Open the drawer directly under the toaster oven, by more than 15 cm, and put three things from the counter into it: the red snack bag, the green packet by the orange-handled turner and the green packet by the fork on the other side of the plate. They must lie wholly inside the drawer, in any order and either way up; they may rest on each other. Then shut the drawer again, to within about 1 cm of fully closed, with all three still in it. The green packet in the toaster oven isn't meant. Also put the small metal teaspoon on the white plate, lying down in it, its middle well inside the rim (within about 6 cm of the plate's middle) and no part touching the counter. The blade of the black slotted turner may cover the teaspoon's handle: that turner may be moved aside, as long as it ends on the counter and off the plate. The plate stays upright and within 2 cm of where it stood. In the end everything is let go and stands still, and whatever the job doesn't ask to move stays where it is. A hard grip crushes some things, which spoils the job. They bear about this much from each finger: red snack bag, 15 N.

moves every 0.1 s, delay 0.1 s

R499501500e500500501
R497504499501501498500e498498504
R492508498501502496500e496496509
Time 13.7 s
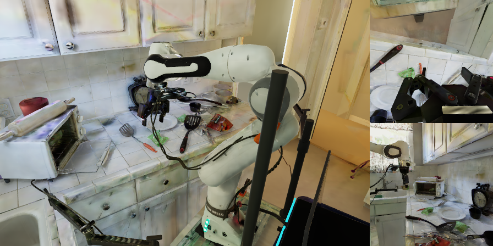C528 R466629485487599492429485431087e568560413

R487513497502504494500e493494515
R481518496504505491500e489491521
R475522494507506490500e485489526
R470525492509507489500e480488530
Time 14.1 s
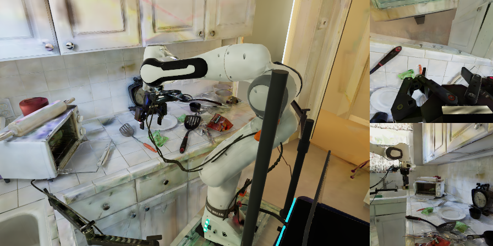C528 R463633483493600494426491434087e565558418

R465528489510507488500e474487532
R461530485512508489500e468487532
R457532482514507490500e462488531
R454533478515507491500e457489529
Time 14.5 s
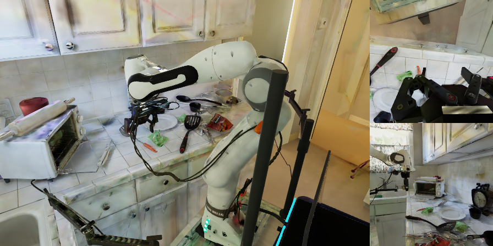C528 R453643478504600505421506439087e559555425

R452534473516506493500e453490526
R450535467517505495500e450492522
R450536462518504498500e447495517
R451537457518503500500e446497512
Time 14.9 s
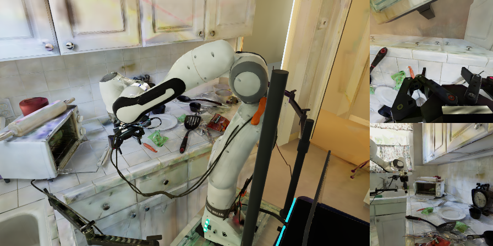C528 R440653467510597521420520444087e547553432

R453537452518502502500e446499506
R456537449517500504500e448501501
R460536447515499506500e450503496
R464535446513499507500e454505492
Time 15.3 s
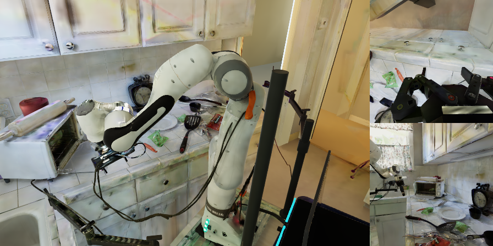C528 R427666449506592539419527448087e532553433

R469532448511498508500e458506489
R474529451510498508500e463506488
R479526456508498508500e468507488
R483522462506498507500e474506489
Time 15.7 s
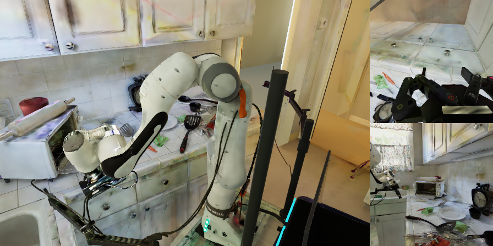C528 R422675435499589546418526448087e523554430

R486517470504498506500e480505491
R489511481503499504500e486504493
R492505490502499503500e491503496
R494501497
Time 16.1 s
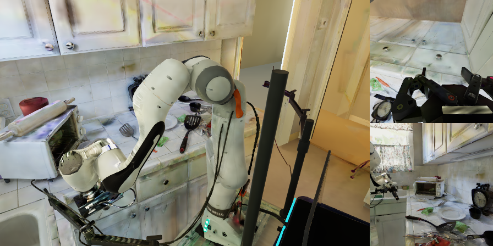C528 R420679427495587549418524448087e518555428

R495499501
R495499502
R496499501
R496499501
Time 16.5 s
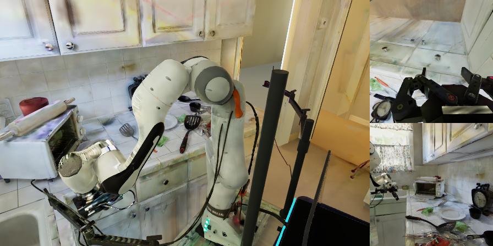C528 R419679427494587549418524448087e517555427

R497499500
R498500500
hold
hold
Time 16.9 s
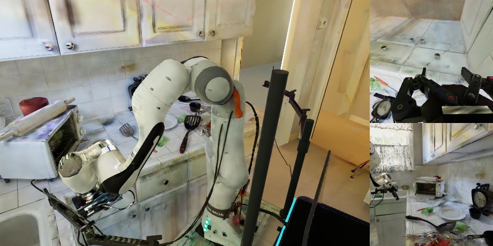C528 R418679427493587549418524448087e517555427

hold
hold
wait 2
R499512508500500500469
R497525516500500500469
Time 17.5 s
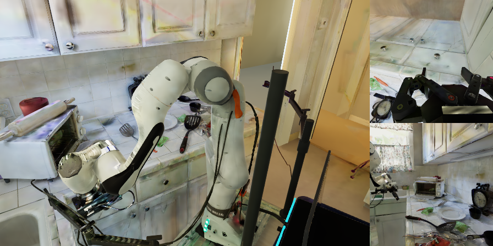C528 R418679427493587550418523448084e516556427

R497535523500501499473
R498543527500501499482
R499545528500501499492
R499543527
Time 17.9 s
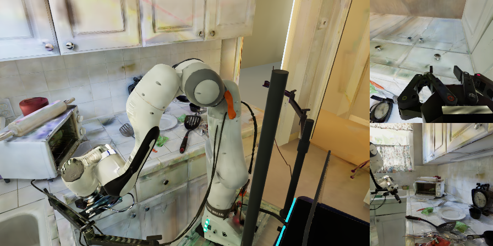C528 R416690434493586550418524448056e509558428

R500543526
R500541526
R499539524
R499528518
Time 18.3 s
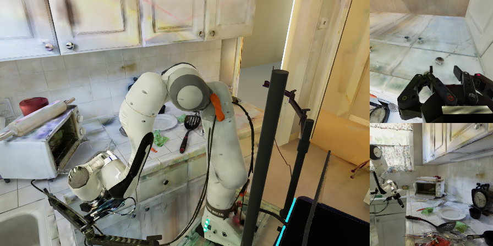C528 R415702442494586551418524448056e501562428

R499524515
R497520512
R497518511
R498517511
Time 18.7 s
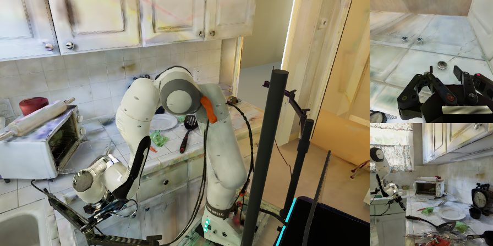C528 R415709446494586551418525448056e496564429

R498515510
R498512508
R498510507
R498509507
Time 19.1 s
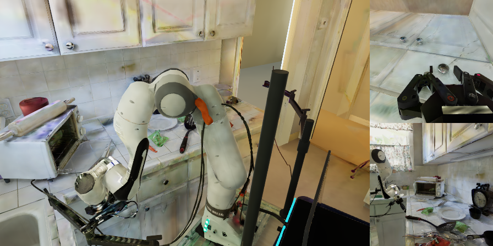C528 R415713448494586551418525448056e493566429

R499509507
R499509507
R499506505
R499504503
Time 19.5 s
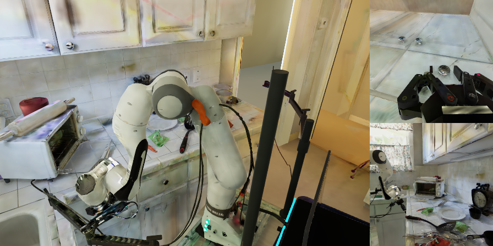C528 R414715449494586551418525448056e491568429

R500502502
hold
hold
hold
hold
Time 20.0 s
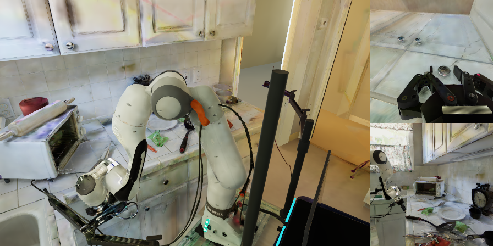C528 R414716450494586551418525448056e491568429

hold
hold
R501500498
R501500498
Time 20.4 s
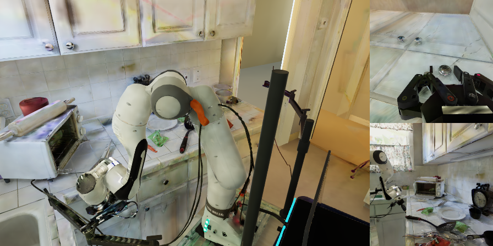C528 R414716450494586550418524448056e491568430

R501500498
hold
hold
hold
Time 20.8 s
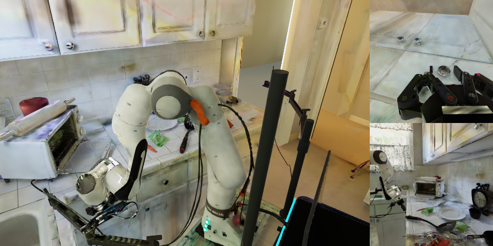C528 R414716450494586550418524448056e490568430

hold
R502499501500500500460
R501499501500500500460
R501499501500500500460
R501499500500500500460
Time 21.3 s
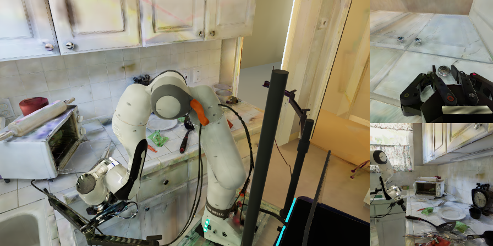C528 R414716450494587550418524448034e490568430

R501499500500500500467
R502499501500500500468
R502499501500500500468
R502499501500500500468
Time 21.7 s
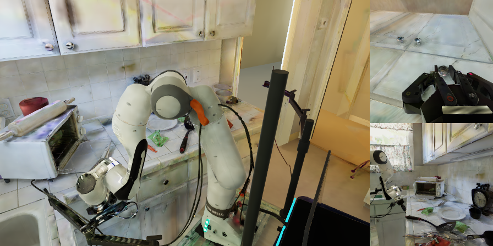C528 R414716450493587550418524448033e491568430

R502499501
R502499501
R502499501
R502499501
R507499493
R511499486
R519499473
R527499461
R528499459
R531499455
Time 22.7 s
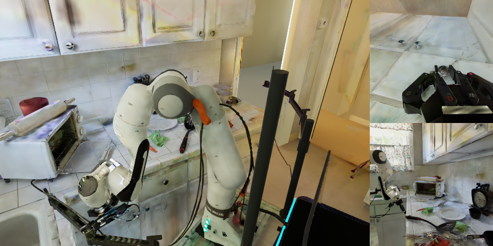C528 R418716444493587549418523448033e492567429

R532499453
R530499457
R531499455
R532499454
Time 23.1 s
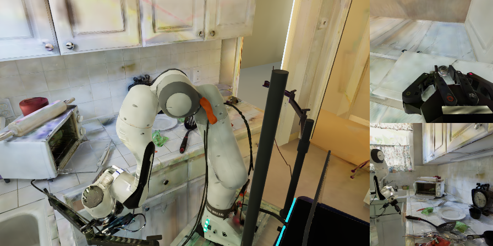C528 R425716433492586550418522447033e496565425

R530499456
R531499454
R532499453
R531499456
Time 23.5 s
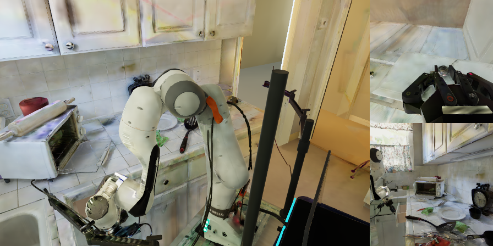C528 R433716420492586550418522447033e499564422

R532499454
R532499453
R531499456
R532499454
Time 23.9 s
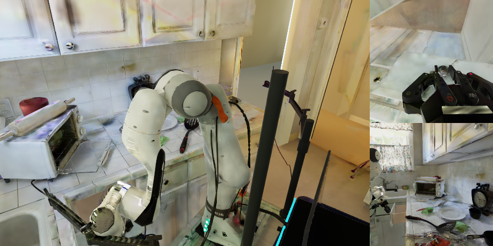C528 R439716411492586550418522447033e500563419

R531499454
R530499456
R524499466
R522499470
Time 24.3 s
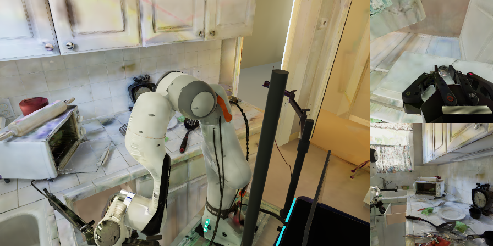C528 R446716399491587549418522447033e502563415

R519499474
R518499476
R517499477
R517499478
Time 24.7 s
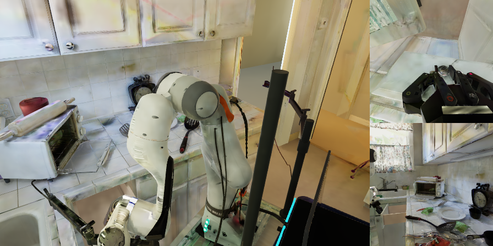C528 R448716396491587549418522447033e503563414

R516499480501502497490
R515499481501502497490
R515499481501502497490
R515499482501502498490
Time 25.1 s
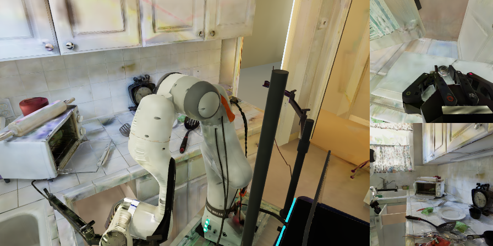C528 R450716393491587548418521446032e503563413

R514499483502502498490
R512499485502502498490
R511499488502502497490
R510499489502502497490
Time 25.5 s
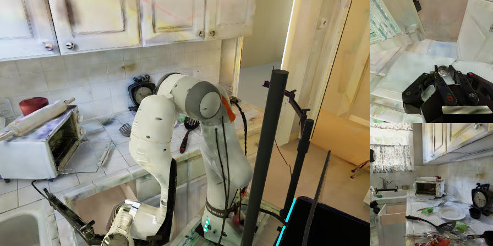C528 R451716391491587548418521446032e504563412

R509499490502502497490
R509500491502502497490
R507500494
R504500499
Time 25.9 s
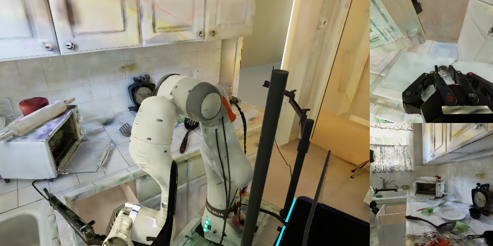C528 R453716388493587549418523448033e504563411

R502500502
R500500504
R500500504
R500500504
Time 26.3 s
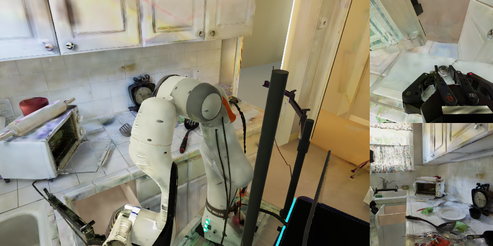C528 R454716387494587550418524448033e504563410

R500500504
R500500504
R500500504
R500500504
R500500504
R500500504500499500518
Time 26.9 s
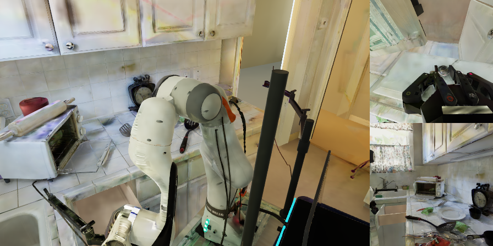C528 R454716387494587550418524448033e503564410

R500500504500499500518
R500500504500499500518
R498500500499499501511
R495500496497499502500
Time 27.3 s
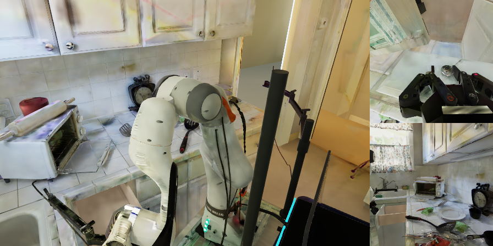C528 R455716390496585552418526450051e503564410

R494500496497499502500
R494500495497499502500
R494500495497499502500
R494499497498499502500
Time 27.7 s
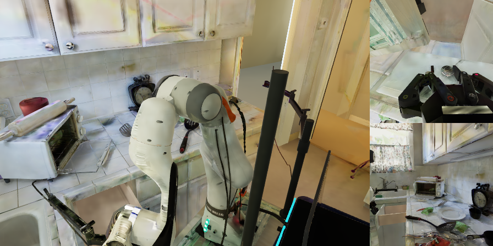C528 R455716389495586551418526449051e503564410

R495499499
R496499501
R497500501
R500483493499499500500
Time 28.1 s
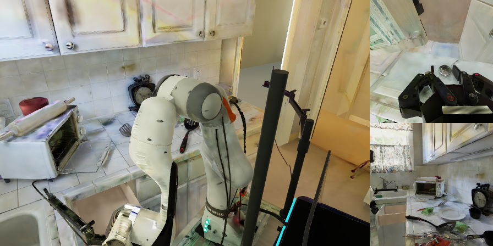C528 R454716388494586550418524448051e505563411

R503465483
R506447483497495498500
R510434487497491496500
R512428497495487494500
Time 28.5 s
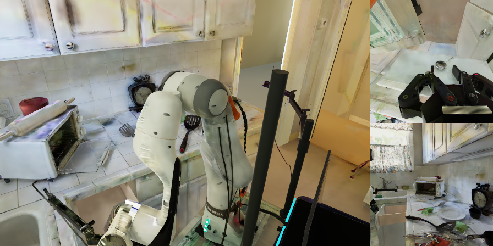C528 R453706383491588546421522443051e512559414

R513427506494485493500
R513431514493483492500
R512436518492481491500
R511443520491480491500
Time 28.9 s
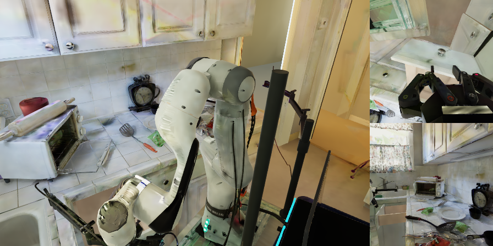C528 R453685386489592537435522427051e533553425

R509448521490479490500
R507451521490479490500
R507453520489479490500
R508454517489479490500
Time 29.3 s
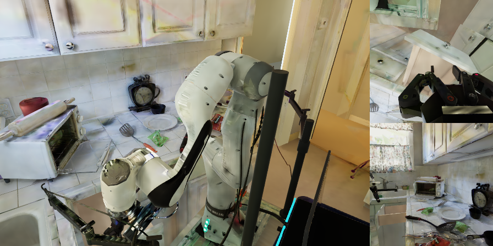C528 R452673393490596527452519415051e546553433

R508454515489478490500
R510464506491484492500
R511475498494490494500
R510482491495495496500
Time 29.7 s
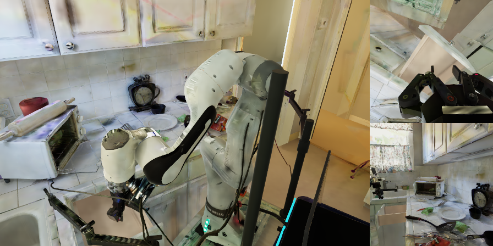C528 R452665400492598520468516407051e554554439

R509485488496498496500
R508486488496499496500
R507486489497499496500
R505486491497499497500
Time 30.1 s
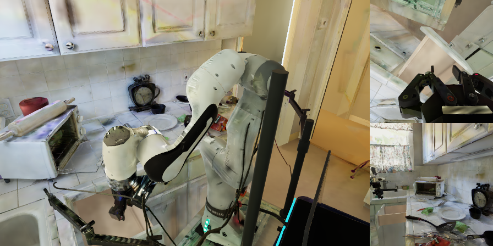C528 R453665398493598518470515406051e556554441

R501487494
R499490496
R498494498
R501504503
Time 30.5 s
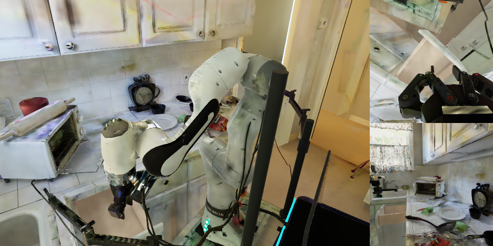C528 R453658395493599513471511405051e557555442

R503514505503501499500
R502517505503501499500
R501515504503501499500
R498511503
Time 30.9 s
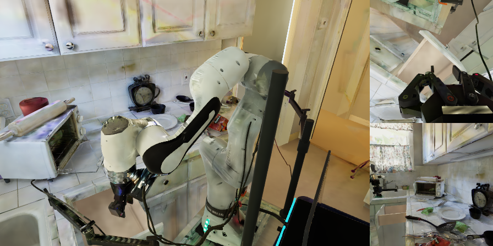C528 R455660396496599515471513405051e557555443

R496506501
R494502501501501503500
R495500500501501503500
R497499500
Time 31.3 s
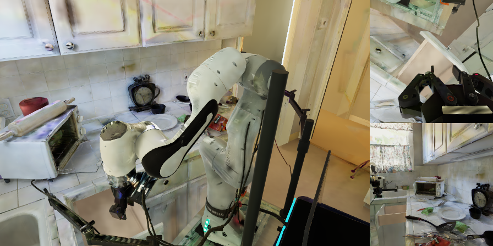C528 R454662396496599516471514405051e556554442

hold
hold
hold
hold
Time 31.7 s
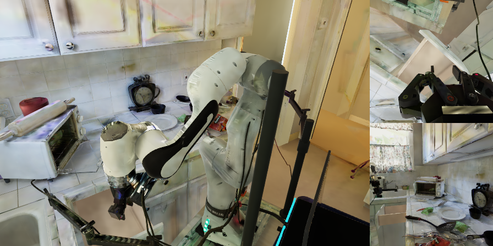C528 R454662396495599516470514406051e556554442

hold
R498499504e501500500
R494498508e500500498
R488496516499501499500e498499495
R481495525e495498491
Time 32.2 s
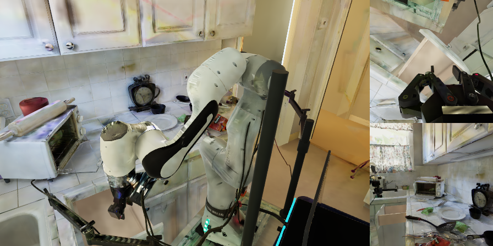C528 R453662398494598517468514406051e556554441

R473493536499501497500e491497487
R466490546498500496500e486496484
R461489557498501495500e479495482
R459490567497501494500e472494482
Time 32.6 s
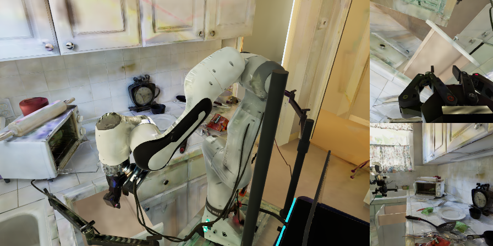C528 R445660412495599517465514407051e555554438

R460490578496502493500e467494483
R463491589495502492500e462494486
R468491600493502492500e459495490
R476491610492503493500e456496496
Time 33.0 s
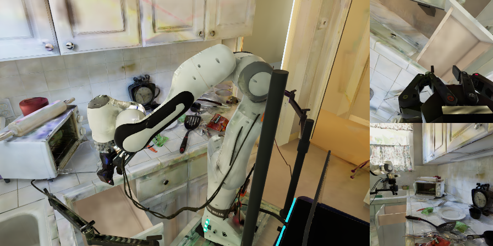C528 R434657440499599516462514409051e549553433

R486492619492503493500e456498503
R498492627491503494500e456499510
R511493632491503495500e457500517
R526494635490503496500e460502524
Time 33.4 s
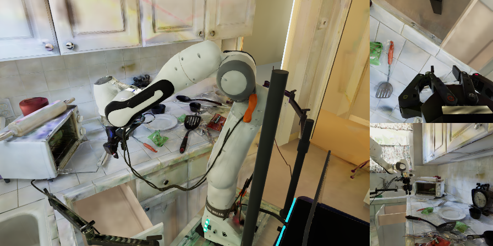C528 R433654480503599512457513411051e540552434

R540495636490503497500e464504530
R555496634490502498500e469505536
R568497629490502499500e475507540
R580498622491502501500e481508543
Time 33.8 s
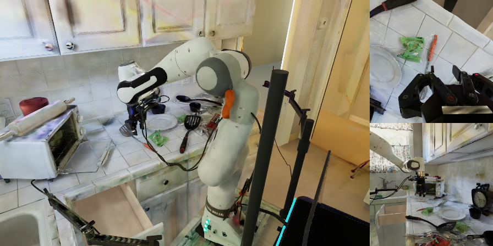C528 R451653524506600508452510413051e533553441

R590500612492502502500e487509544
R597500601492502502500e492510544
R602501589493501502500e497511543
R603501577494501503500e503512543
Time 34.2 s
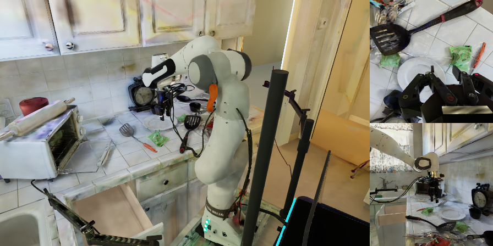C528 R483653558505600504447506415051e532555451

R601502565494500503500e508512541
R596503553494500504500e512512538
R588503542495500505500e514512534
R575503532496499505500e514511530
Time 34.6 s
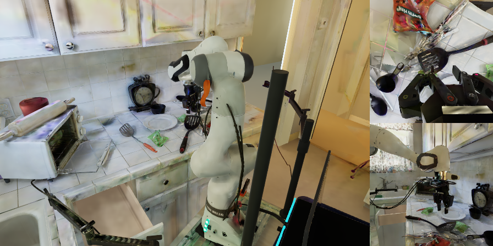C528 R518653577505600503444505417051e535557459

R559502523496499505500e513510525
R541501516496498505500e510508520
R522501510496498505500e506507516
R506501506497497504500e503505512
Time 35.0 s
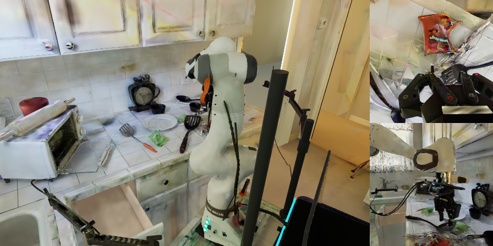C528 R538654582503600502442504418051e538559464

R495501503497497504500
R491500502497497504500
R491500501497497504500
R493500501497497504500
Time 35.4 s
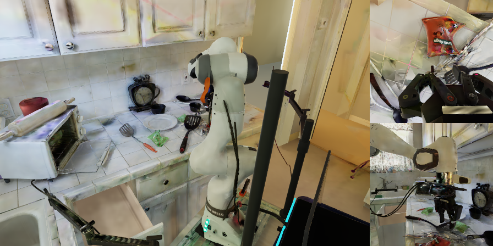C528 R538654583503600502443503418051e539559465

R494501501497498504500
R495501501497498503500
R497501502
R499501501
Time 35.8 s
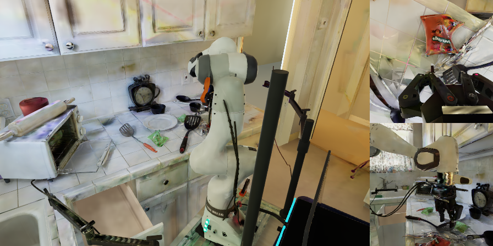C528 R536654583500600500444500417051e539560466

hold
hold
hold
hold
